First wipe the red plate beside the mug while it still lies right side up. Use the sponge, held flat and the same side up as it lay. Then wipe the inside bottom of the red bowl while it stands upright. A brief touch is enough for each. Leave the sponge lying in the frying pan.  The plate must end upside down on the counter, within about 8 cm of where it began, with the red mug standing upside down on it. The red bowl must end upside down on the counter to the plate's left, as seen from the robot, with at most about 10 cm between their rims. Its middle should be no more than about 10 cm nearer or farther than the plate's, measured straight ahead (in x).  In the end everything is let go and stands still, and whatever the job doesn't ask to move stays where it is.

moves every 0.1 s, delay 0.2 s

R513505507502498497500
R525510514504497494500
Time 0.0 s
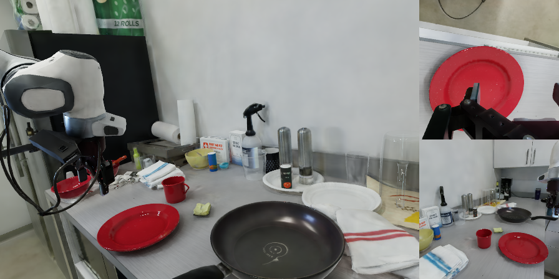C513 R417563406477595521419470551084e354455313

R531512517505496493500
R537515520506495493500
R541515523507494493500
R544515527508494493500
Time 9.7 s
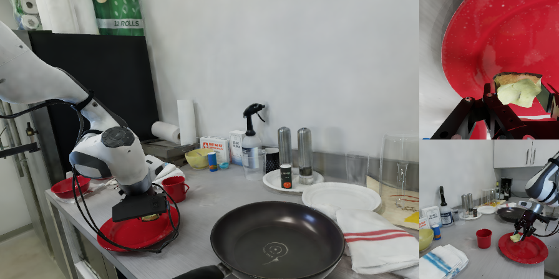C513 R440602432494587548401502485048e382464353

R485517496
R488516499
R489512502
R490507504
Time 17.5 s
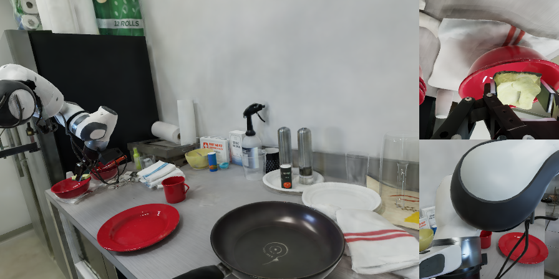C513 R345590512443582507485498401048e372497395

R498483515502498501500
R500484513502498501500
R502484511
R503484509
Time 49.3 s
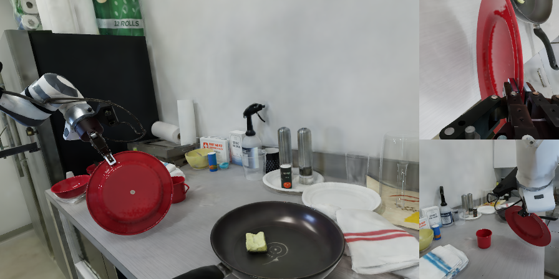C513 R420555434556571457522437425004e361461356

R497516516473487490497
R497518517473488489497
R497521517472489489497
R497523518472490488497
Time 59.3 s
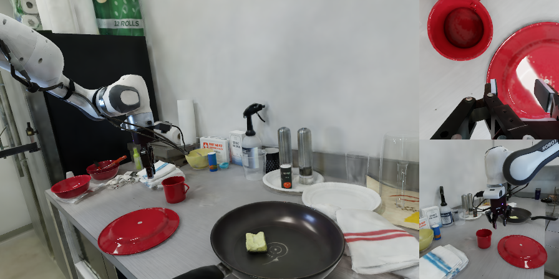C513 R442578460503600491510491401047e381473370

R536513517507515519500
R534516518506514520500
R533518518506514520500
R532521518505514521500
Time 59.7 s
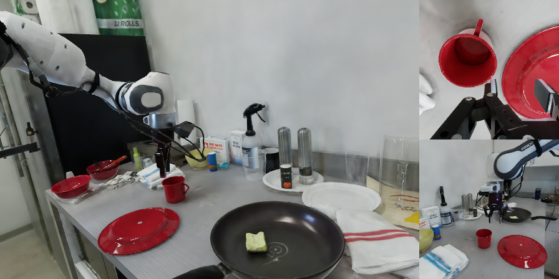C513 R452578462488599502493502400047e389477371

R531523517504513521500
R522520515502509516500
R519520515502508515500
R515518516501507514500
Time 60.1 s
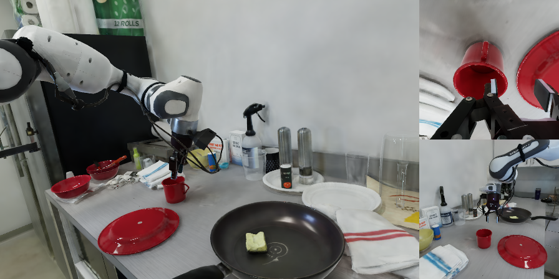C513 R462582464468594515472506404047e401487373

R513517515501506513500
R512516512501505511500
R510515510501504510500
R508514508500503509500
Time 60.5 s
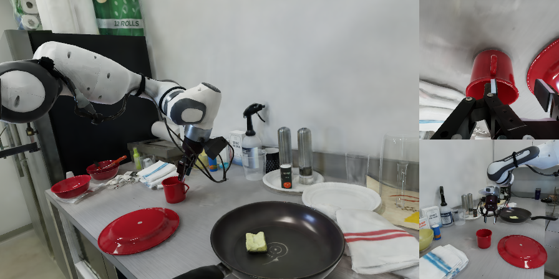C513 R467585466459589521462504407047e409497374

R507513508500502508500
R506513507500502508500
R506513507500502508500
R505513506500502507500
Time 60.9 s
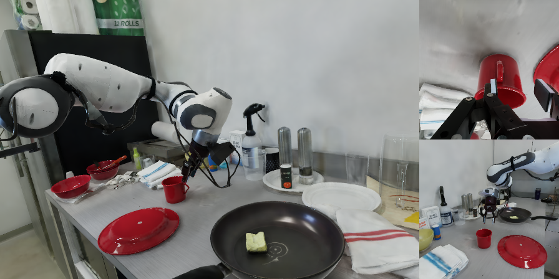C513 R470587467454585525457503410047e413504374

R503512505500500505500
R500511504500499504500
R497509504499498503500
R496508503499497503500
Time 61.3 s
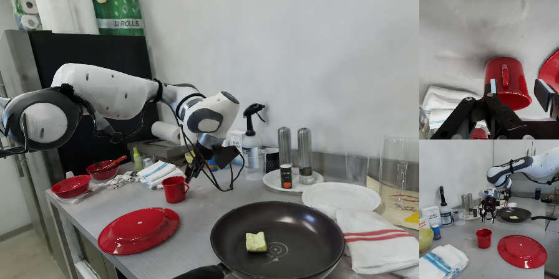C513 R473588468451583528453502412047e416509374

R495508502499497502500
R496508501499497502500
R498508502
R500504503
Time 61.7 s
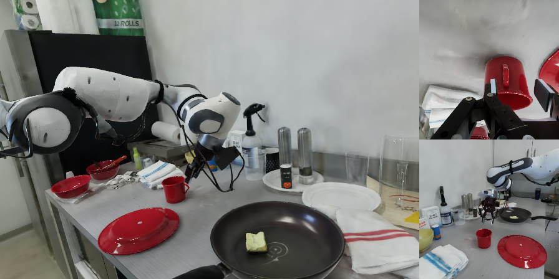C513 R472589469450582527453501412047e417512374

R502499504
R503495503
R502494502
R501495501
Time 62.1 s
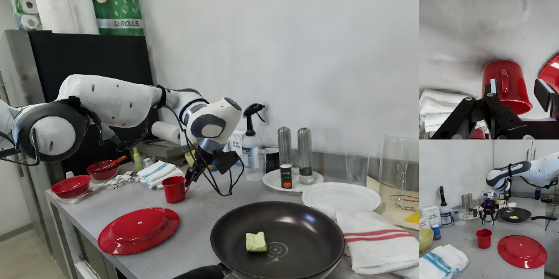C513 R471592469448581526455499411047e418515375

hold
R499501499
R499502498
R499502498
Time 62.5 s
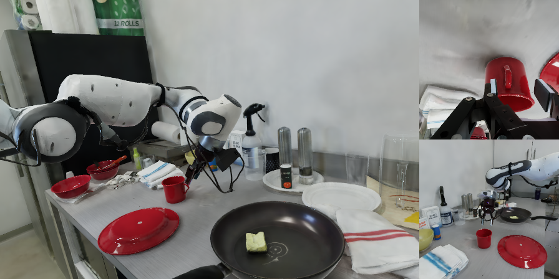C513 R472590470449582526455501411047e418516375

R499502498
R499502498
R499501498
R500501498
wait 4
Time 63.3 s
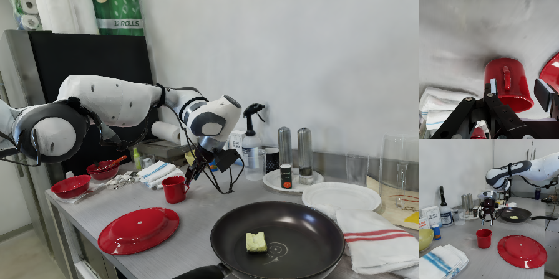C513 R472591469448582526455500411047e418516375

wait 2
R497508503500499500487
R495515506500497500487
R496516506500497500490
R496519507500497499500
R497520507
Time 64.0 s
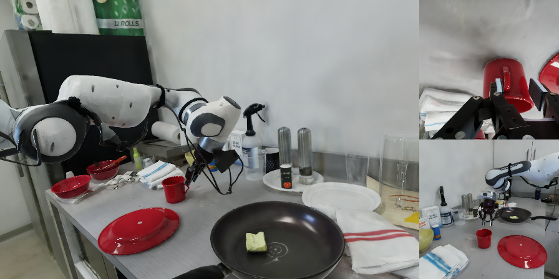C513 R471592470448582525455499410034e417516376

R501515506
R501515506502498498500
R501514505502498498500
R501514505502498498500
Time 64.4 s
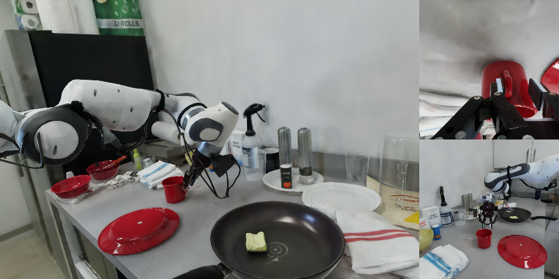C513 R468596471447581524457498410034e417518377

R501512505
R500512505
R500513505
R499514505
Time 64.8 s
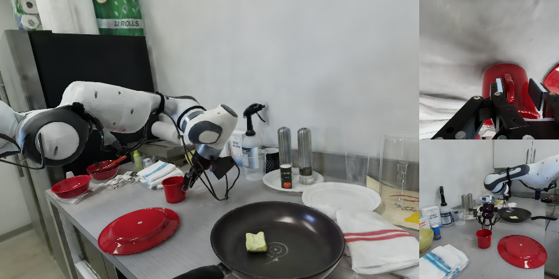C513 R467598472447581524457498410034e417518377

R499513505
R500510504
R501507504
R502505503502499499467
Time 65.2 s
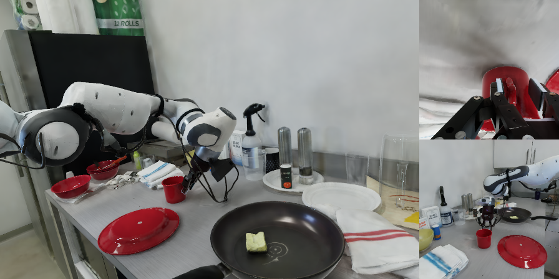C513 R466600472447582523457498410034e416518378

R503505503502499499467
R503504503502499499470
R502504503502499499479
R502504502501499500488
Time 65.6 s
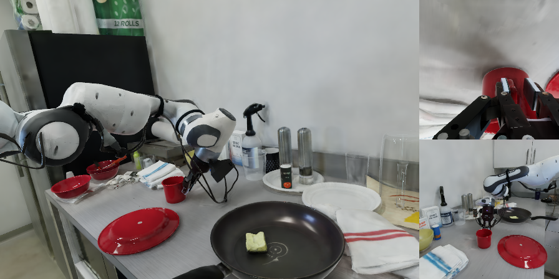C513 R466601472447582523457498410017e416518378

R501503502501500500491
R501503502501500500491e501504500
R501503502501500500491
R501503502
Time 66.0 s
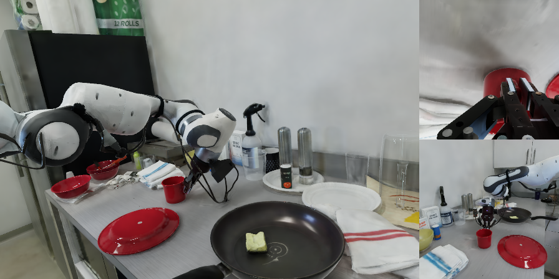C513 R466601472447582524458499409009e416518378

R501503502
R501503502
R501503502
R501503502
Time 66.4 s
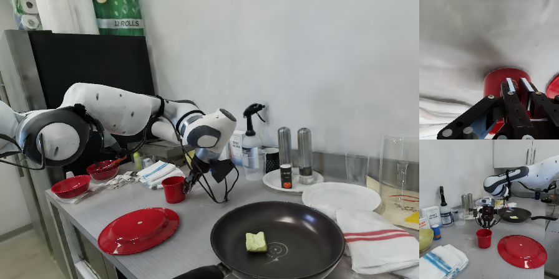C513 R466601473447581524458500409009e416518378

R501503502
R501503502
R501503502
R501503502
R501503502
R501503502
R501503502
R500485499499501497491
R498467497498501495491
R492456487494502489491
R484447476490502483491
R477445465486503479491
R471447457485505478491
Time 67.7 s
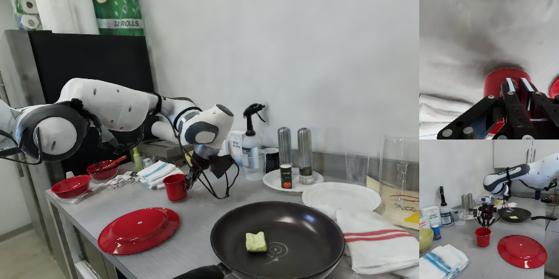C513 R468598474453585524458503409009e414513378

R467453451484506478491
R466461446485507478491
R466468445485507478491
R467473446486507478491
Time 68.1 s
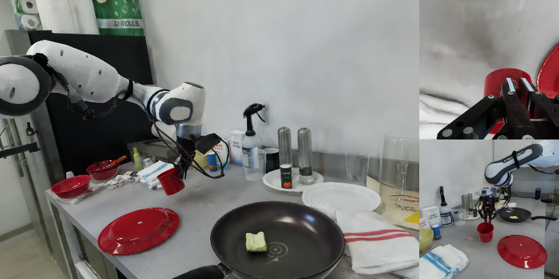C513 R464586469476596513458502409009e401491377

R467475448487508478491
R468477450488508477491
R469478452488508477491
R470479453489508478491
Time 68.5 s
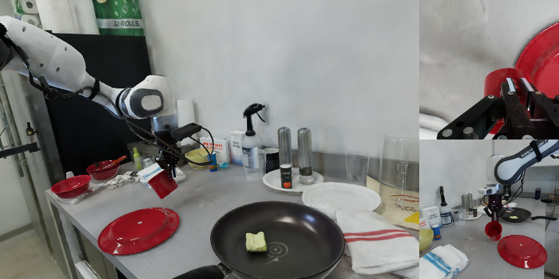C513 R457581460501600498455499410009e386476372

R471480455489508478491
R472481456490508478491
R473483457489507477491
R473485457489508477491
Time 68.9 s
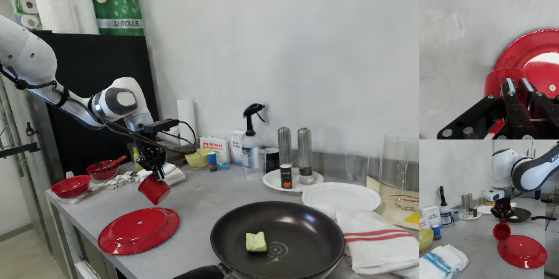C513 R449578451525595484453498412009e375469367

R475486458489508478491
R478487459489508480491
R486487466493508485491
R490488469494507487491
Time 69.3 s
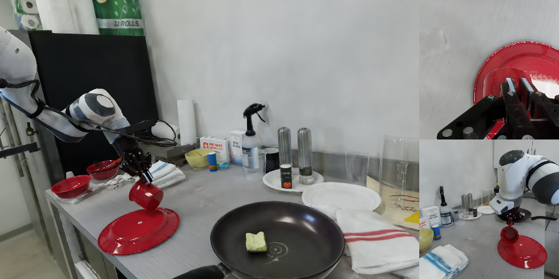C513 R441577444546584472451499413009e369466365

R494488470495507488491
R495489471495507488491
R495490474495507489491
R496491477496507490491
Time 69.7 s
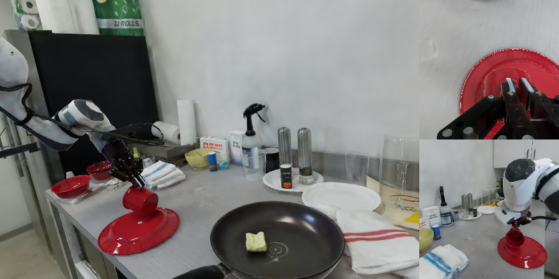C513 R437578439556576466449499414009e365466365

R497492480496506491491
R498493481497506491491
R499494481497506491491
R500493482497506492491
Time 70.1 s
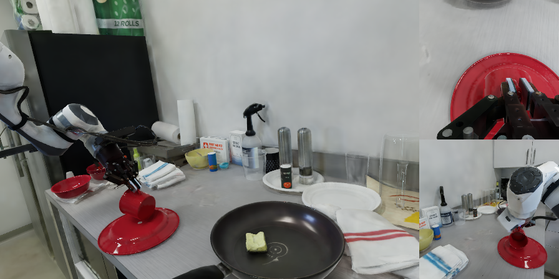C513 R434579436560570462448498415009e364466366

R501491484498505494491
R503489486499505495491
R504488487500505495491
R504488487500505496491
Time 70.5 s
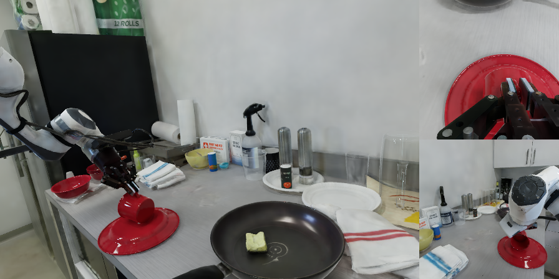C513 R433580435562567460447498415009e363467368

R504488487500505496491
R503489489500504497491
R502490492500503498491
R500492495
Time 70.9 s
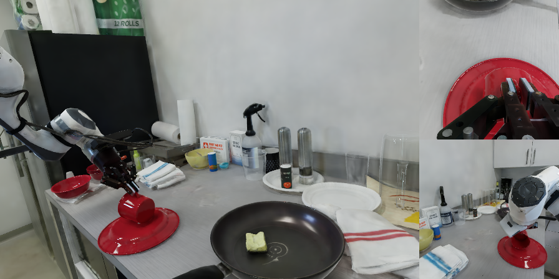C513 R433580433563565458446499416009e363467368

R499494498
R498497499
hold
R499502499
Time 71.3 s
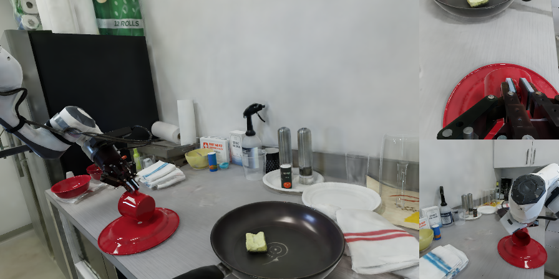C513 R434577432563564456443500418009e362466367

R500502499
hold
hold
hold
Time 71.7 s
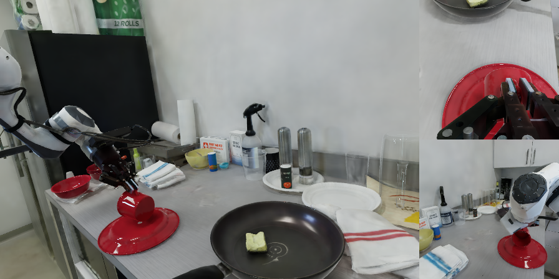C513 R434577431563564456443500418009e362466366

hold
R500505501
R500509501
R500512501
R500514502
R501513504
R501512505
R502511506501499500515
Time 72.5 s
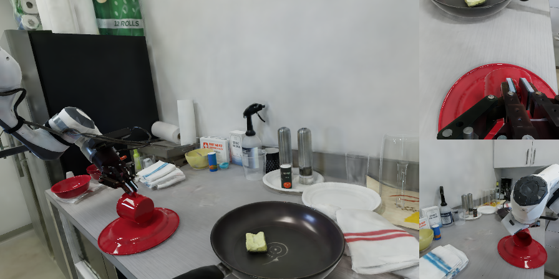C513 R433578430563564456443499418009e362466366

R502510506501499500515
R502509506501500500514
R502508506501500500506
R502508506
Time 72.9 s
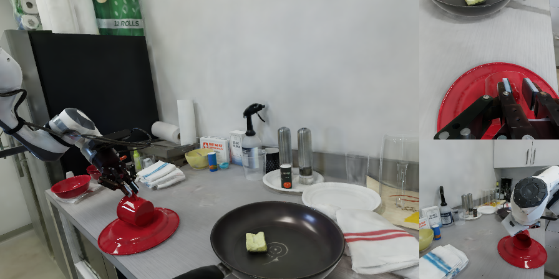C513 R433579430563564456443499418021e362466367

R502508505
R502506504
R502504503
R502501503
